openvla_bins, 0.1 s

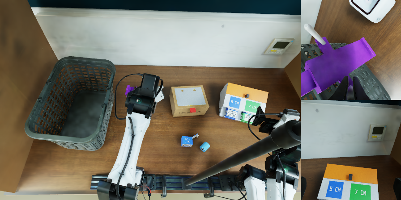R 499 48 730, 21 -78 58, 98 15 -15, 100. L -58 0 759, -23 -8 97, 44 88 18, 6. Camera 940, 4 -54 -84

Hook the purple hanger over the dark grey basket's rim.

128 128 128 128 128 128 255 121 129 127 128 122 128 0
